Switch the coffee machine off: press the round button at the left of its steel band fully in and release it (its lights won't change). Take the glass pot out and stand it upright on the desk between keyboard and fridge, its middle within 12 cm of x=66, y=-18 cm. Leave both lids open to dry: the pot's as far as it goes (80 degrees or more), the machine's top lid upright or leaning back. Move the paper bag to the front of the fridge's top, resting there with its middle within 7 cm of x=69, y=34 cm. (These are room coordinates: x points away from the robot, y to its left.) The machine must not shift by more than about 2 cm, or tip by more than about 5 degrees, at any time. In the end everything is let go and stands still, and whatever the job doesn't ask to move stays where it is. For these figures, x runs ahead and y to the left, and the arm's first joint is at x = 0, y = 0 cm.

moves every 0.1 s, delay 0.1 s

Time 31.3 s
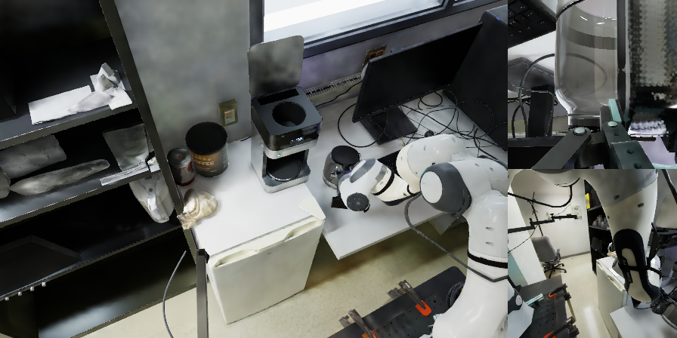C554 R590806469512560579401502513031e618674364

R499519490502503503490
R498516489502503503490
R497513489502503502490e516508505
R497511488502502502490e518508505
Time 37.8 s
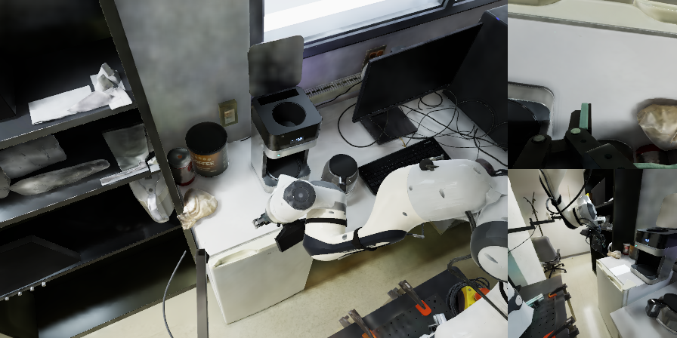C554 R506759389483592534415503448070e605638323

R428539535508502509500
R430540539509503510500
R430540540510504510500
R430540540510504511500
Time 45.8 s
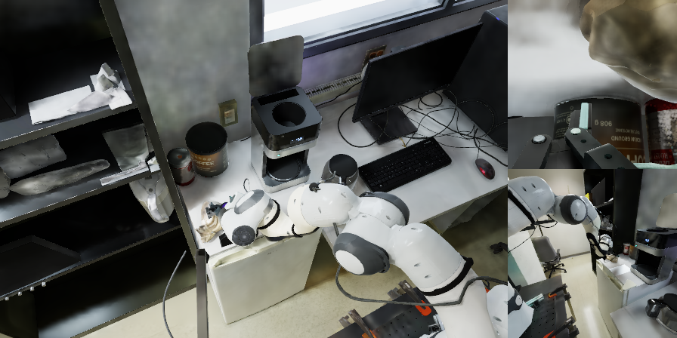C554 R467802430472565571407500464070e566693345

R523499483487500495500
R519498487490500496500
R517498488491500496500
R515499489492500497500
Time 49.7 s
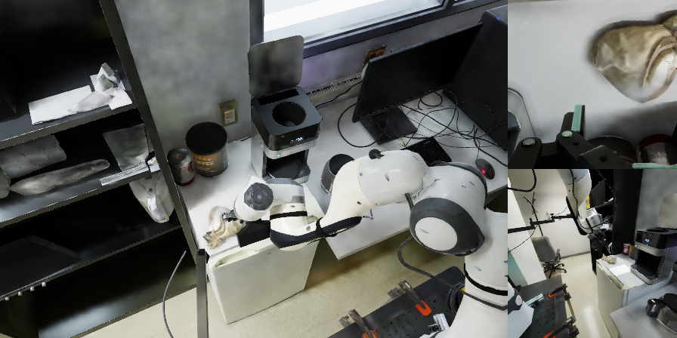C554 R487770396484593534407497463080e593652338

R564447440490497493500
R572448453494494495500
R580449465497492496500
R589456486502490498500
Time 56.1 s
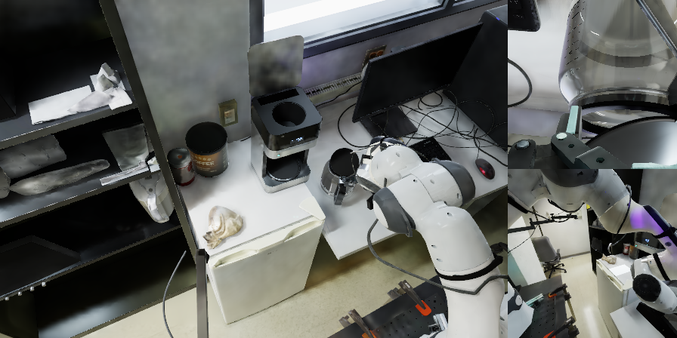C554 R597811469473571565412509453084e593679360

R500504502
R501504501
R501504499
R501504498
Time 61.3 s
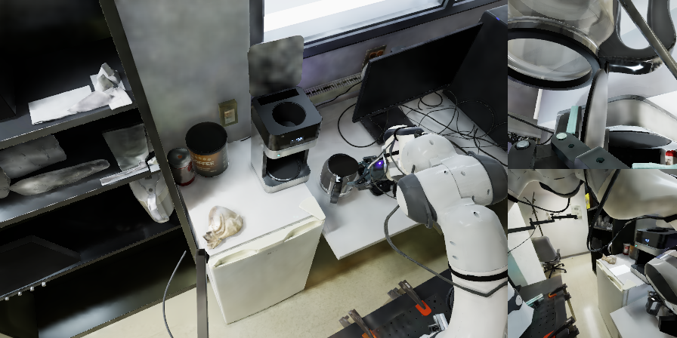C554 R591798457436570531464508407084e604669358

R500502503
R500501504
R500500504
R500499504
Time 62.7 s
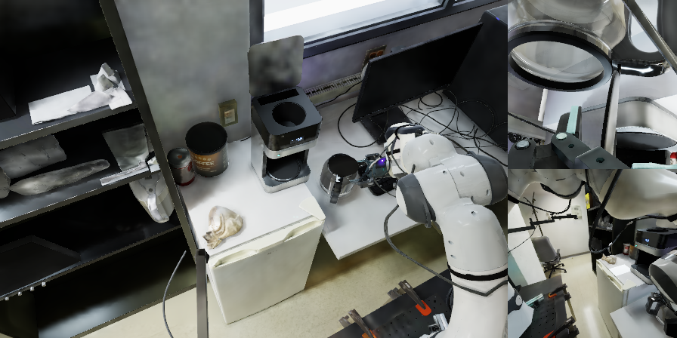C554 R594797459437571531464508407084e604669359

R524444489
R525439482
R525437476
R525436471
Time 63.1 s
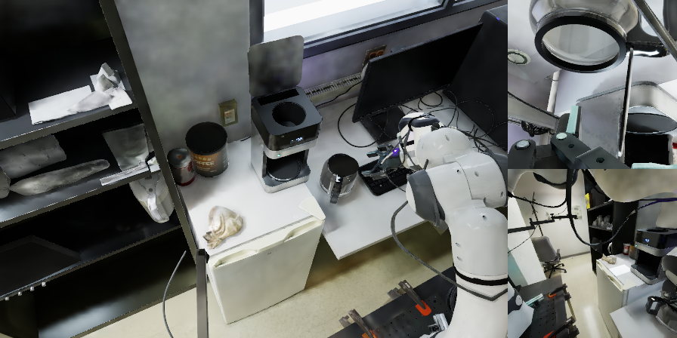C554 R603784460438572531464509407084e607662355

R525436468500500503500
R514453472500500503500
R504470477500500503500
R495485482
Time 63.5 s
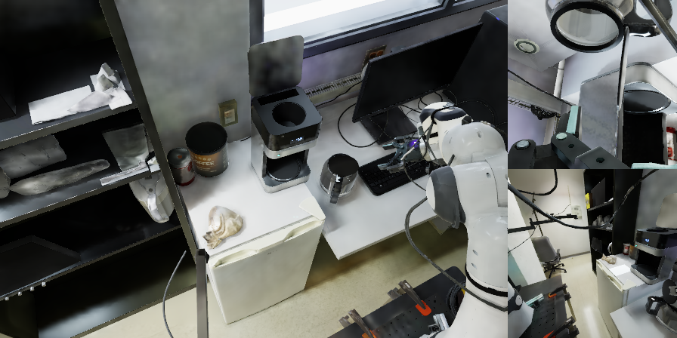C554 R612768456438572532463509407084e612652347

R492495485
R493498487
R494497491
R497495495
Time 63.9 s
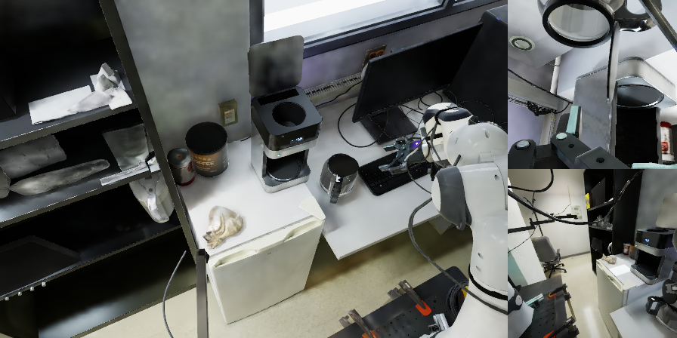C554 R611767453437571531464508407084e613650345

R499494498
R500496500
R501498501
hold
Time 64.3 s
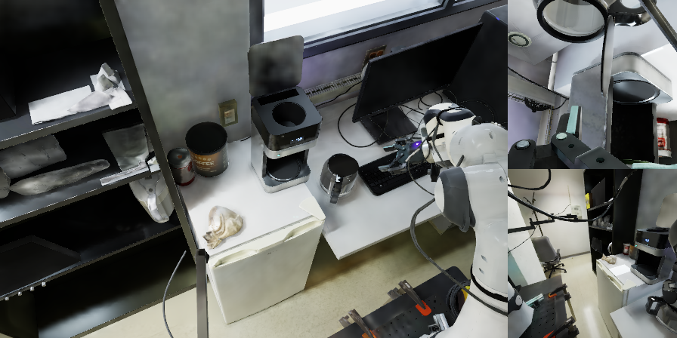C554 R610765452436570531464508407084e613648343

R501502502
R501503502
R502503502
R502503502
R503503502
R502503502
R502502502
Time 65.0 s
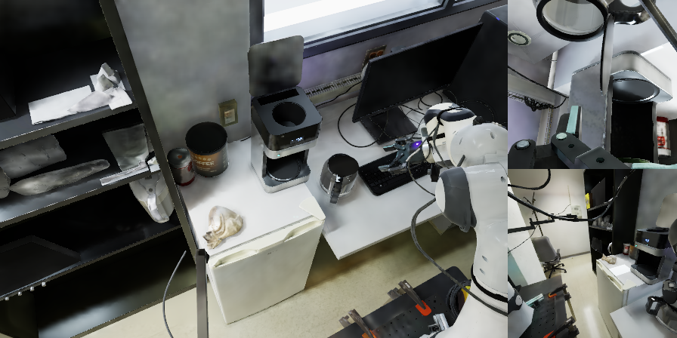C554 R610765451436570531464508407084e614648343

R501502502
R501502502
R501502501
R501502501
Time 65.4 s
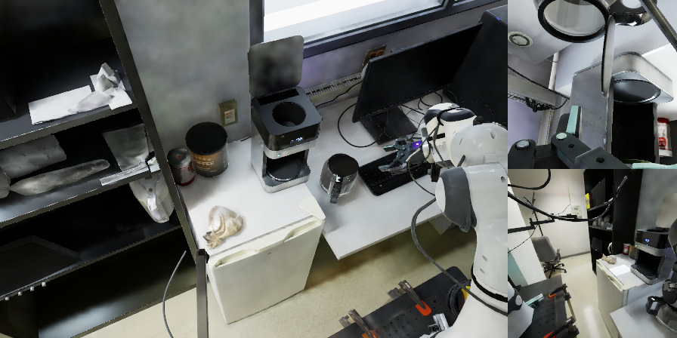C554 R611765452436570531463508407084e614648343

hold
hold
hold
hold
R500499502
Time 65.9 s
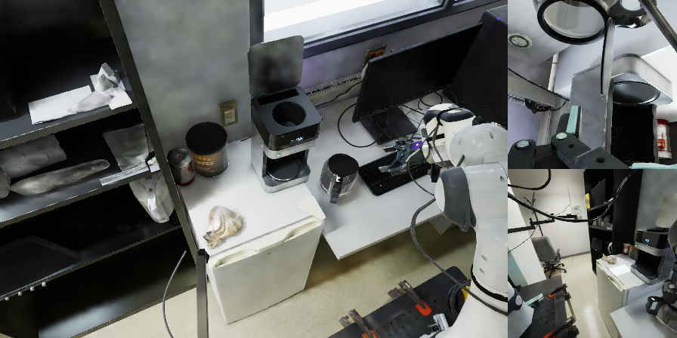C554 R611766452436571531464508407084e614649344

R500499502
hold
hold
hold
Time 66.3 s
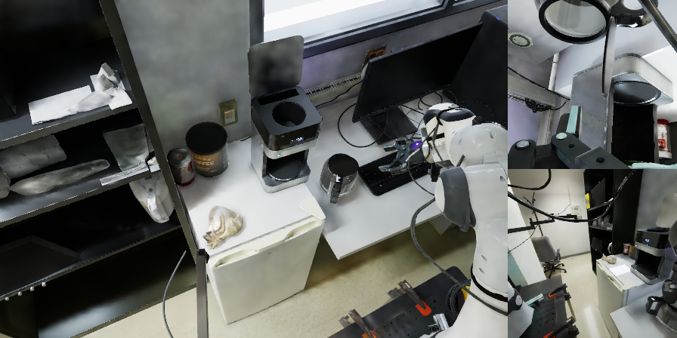C554 R611765452436571531464508407084e614649344

done
